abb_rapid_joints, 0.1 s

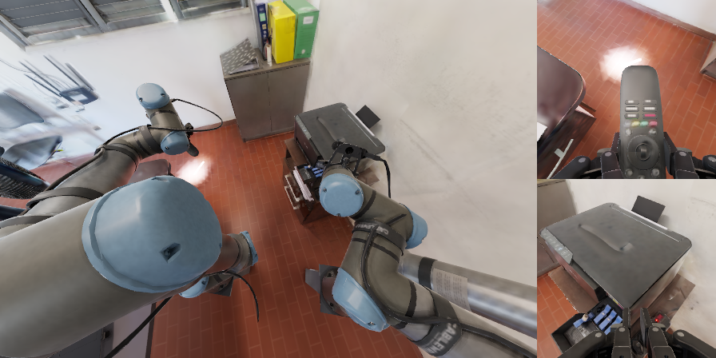R joints -27 -52 -137 -74 43 79, 408 -189 170, 70 -27 -66, -34 -94 2, 15. L joints -56 -90 -113 -44 99 -19, 513 489 129, 26 35 -90, 81 -59 1, 44. Camera 75 -6 651, 46 11 -88, 12 -99 -6
T_ROB_R: MoveAbsJ [-26.7,-52.0,-136.7,-73.6,42.8,78.7], vmax, fine, tool0;
T_ROB_R: g_MoveTo 14.9;
T_ROB_L: MoveAbsJ [-56.2,-89.6,-113.5,-44.3,98.8,-18.9], vmax, fine, tool0;
T_ROB_L: g_MoveTo 44.3;

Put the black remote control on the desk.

T_ROB_R: MoveAbsJ [-22.6,-62.7,-140.0,-69.4,36.5,92.7], vmax, fine, tool0;
T_ROB_R: g_MoveTo 0.6;
T_ROB_L: MoveAbsJ [-49.5,-92.4,-112.0,-44.8,102.7,-28.8], vmax, fine, tool0;
T_ROB_L: g_MoveTo 3.6;
